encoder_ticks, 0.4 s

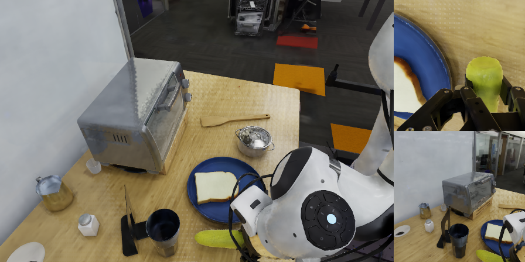R joints -2 2 49 -147 -37 142 67, 330 283 54, 23 -25 -94, -15 95 -29, 37. Camera 365 550 653, 22 -70 -68, -95 -30 0
2026,2075,2605,379,1624,3662,2808,37

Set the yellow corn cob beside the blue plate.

2033,2156,2590,413,1544,3653,2872,0
